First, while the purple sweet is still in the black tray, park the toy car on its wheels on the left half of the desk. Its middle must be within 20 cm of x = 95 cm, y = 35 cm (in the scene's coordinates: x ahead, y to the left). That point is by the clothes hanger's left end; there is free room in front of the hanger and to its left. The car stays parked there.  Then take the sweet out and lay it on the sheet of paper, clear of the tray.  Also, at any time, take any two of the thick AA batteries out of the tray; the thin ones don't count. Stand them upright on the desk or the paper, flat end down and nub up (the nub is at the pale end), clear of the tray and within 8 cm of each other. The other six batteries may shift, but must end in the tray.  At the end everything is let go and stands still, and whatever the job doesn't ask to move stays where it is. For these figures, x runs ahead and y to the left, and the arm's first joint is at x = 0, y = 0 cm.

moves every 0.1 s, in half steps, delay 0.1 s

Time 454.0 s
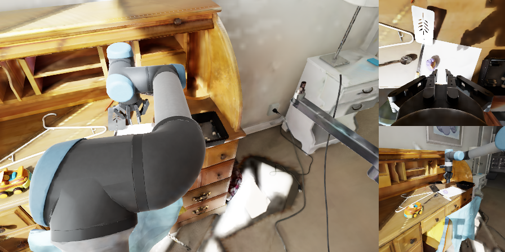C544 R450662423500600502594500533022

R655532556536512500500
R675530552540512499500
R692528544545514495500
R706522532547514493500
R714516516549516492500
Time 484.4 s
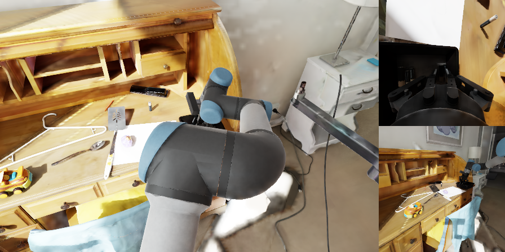C544 R509684442474595519474474593022

R498522502
R496522500
R496522500
R496522500
R500500500
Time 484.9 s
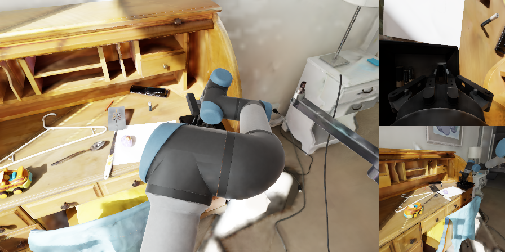C544 R509685442474595520474473593022

R500500500500500500500
hold
hold
R500502498
R500500498
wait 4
R500502486498500500494
R501500476498500500494
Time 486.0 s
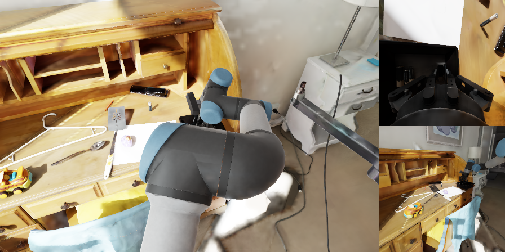C544 R509684442474595520474473593022

R501500476498500500494
R503500476492514499490
R503502478488526499500
R504502482482538498500
R504504484480546498500
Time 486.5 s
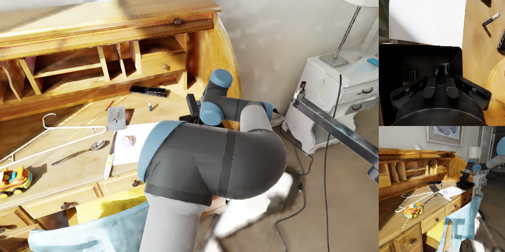C544 R510684439475595518478476595014

R500504486478550497500
R499504488476552499500
R497506492476554499500
R496506496476554501500
R498508498482540516509
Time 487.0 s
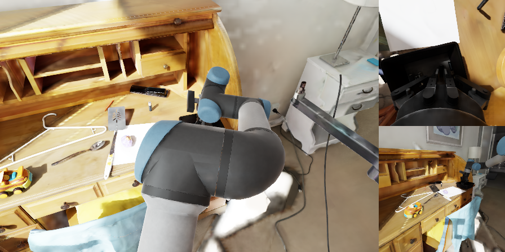C544 R511684437480597514503487599013

R498508498490524531509
R498506498499512546509
R502506498504504555509
R504506498507500559500
R504508496509498561500
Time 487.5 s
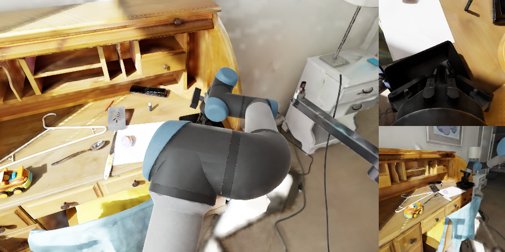C544 R511683437466593513517493598022

R504510496507498547500
R502512496504498533500
R500512496502498520478
R500514496501500510478
R498514496499500506478
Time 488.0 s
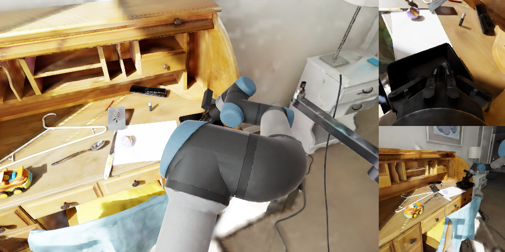C544 R511683437446583516518493598022

R498514498
R498514498498500502488
R498514498498500500488
R498512496498500500488
R498512496
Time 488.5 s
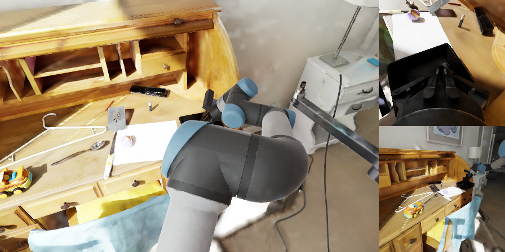C544 R511683437445582517518492598012

R498512496
R498512496
R498512496
R486484496
R474456497
R440422497
R410392498
R379378498
R398400498
R385400499
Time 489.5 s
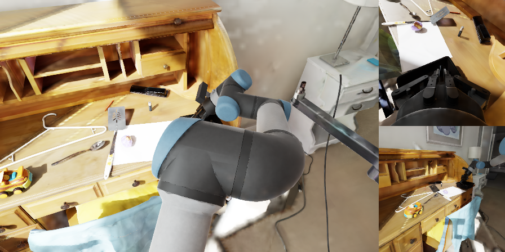C544 R503673437444582516518494598012

R373402500
R357396500
R383416501
R413436500
R447458502
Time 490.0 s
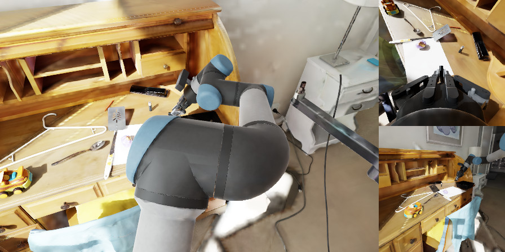C544 R485660437444582515518494598012

R472472501
R484480502
R490484503
R494486503
R496490502
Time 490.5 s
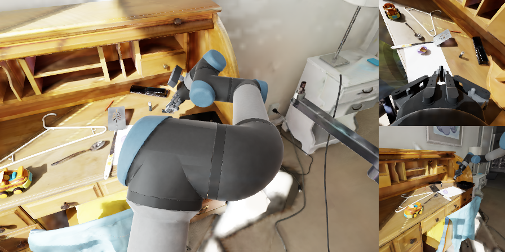C544 R480657437445582515518494598012

R500494502
hold
hold
hold
R502504498
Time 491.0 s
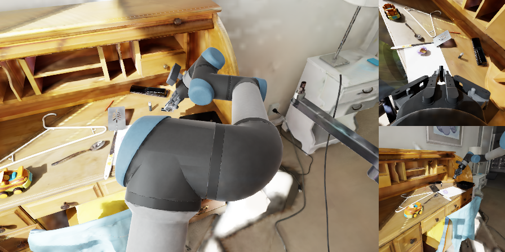C544 R480656437445582516518493598012

R502504498
R502504498
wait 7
R500502502502498498490
R497506506506494497490
R494516513515486492490
R492528521524476485490
R487542529535466480490
R482554536545456473490
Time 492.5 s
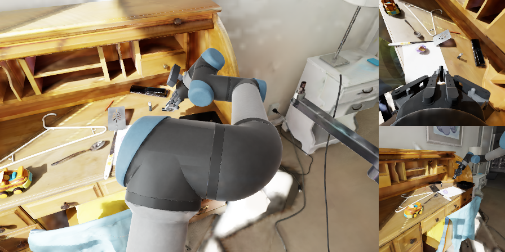C544 R480657438447583518513487598012

R479564544554448466490
R474570549561440459490
R470574553568434453490
R467576557571428446490
R463574556575424442490
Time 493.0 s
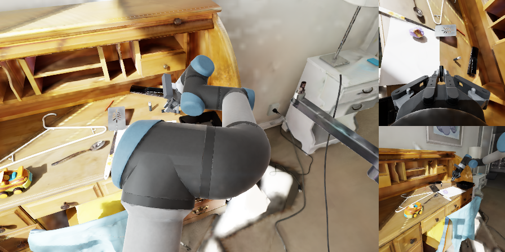C544 R478664445455585529482460590012

R461572556576422436490
R458568554576422432490
R456562549577424428490
R455556545575426426490
R453550539573430424490
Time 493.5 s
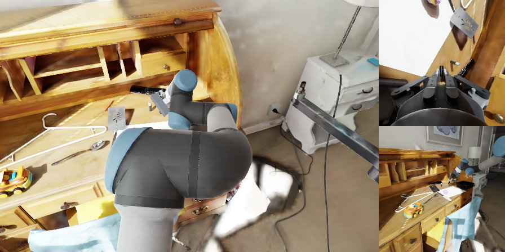C544 R473673454468582548436444553012

R454544531569434423490
R455536523565440423490
R456530515561446426490
R459526509556452430490
R461522504550458435490
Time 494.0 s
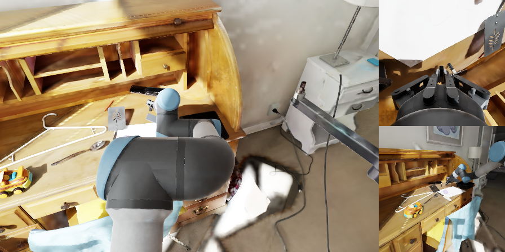C544 R467678459479571568407464508012

R466518500543464443490
R470516497536472450490
R474514495529478459490
R479514494520484470490
R485514494512490481490
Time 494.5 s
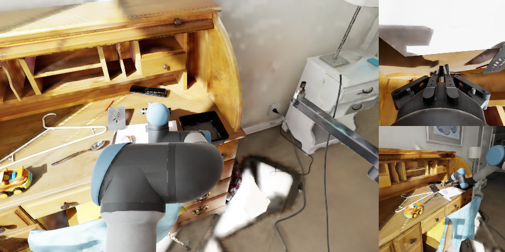C544 R463679460485559579401493486012

R489514495505494489490
R491514495503498494490
R492512497
R492512497
R494512497
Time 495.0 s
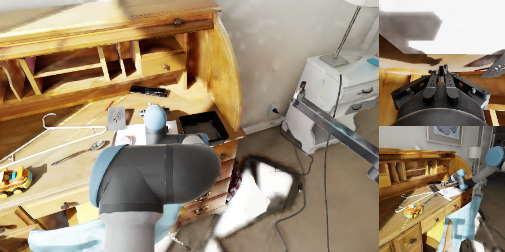C544 R462679460486557581402500483012

R494508497
R498504500
hold
hold
hold
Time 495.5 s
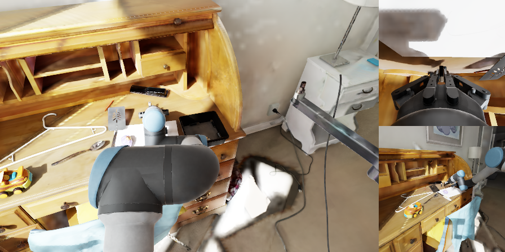C544 R461681459486557581402501483011

R502496502
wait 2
R502500500
R502502500
R502504500
R502506500
R502508500
R502510500
R502510500
R502510500
R502510500
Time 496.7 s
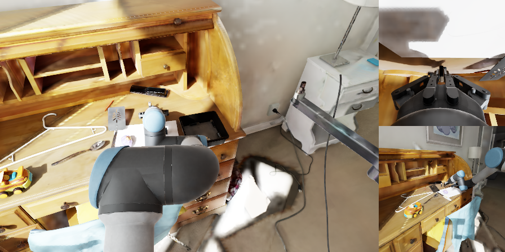C544 R461682459486557581402501482011

R502510500
R502510500
R502510500
R502510500
R502510500
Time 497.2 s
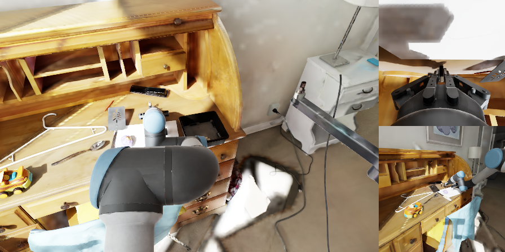C544 R461683459486557581402501482011

R502510500
R502510500
R502512498
R500500500
hold
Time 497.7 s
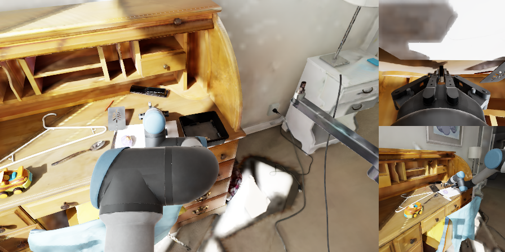C544 R461683459486557581402501482011

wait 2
R500500500500500500517
R500500500500500500517
R500500500500500500517
R500500500500500500517
R500500500500500500509
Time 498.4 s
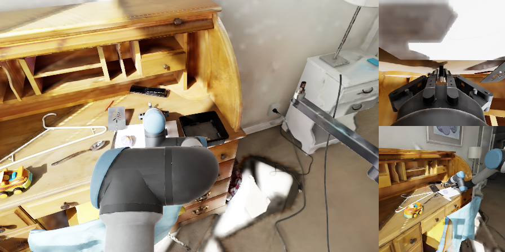C544 R461683460486557581402501482024

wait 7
R504488484
R505476470
R507430460
R509388455
R509348455500500500540
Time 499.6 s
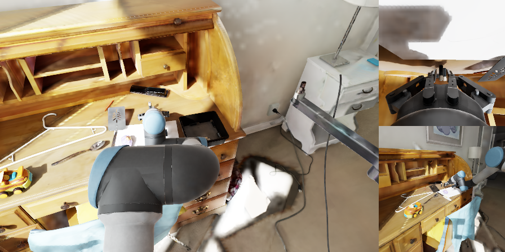C544 R461681457486557581402500482028

R511324455500500500540
R510356467500500500540
R507398477500500500540
R506438487502500500540
R505466493502500500527
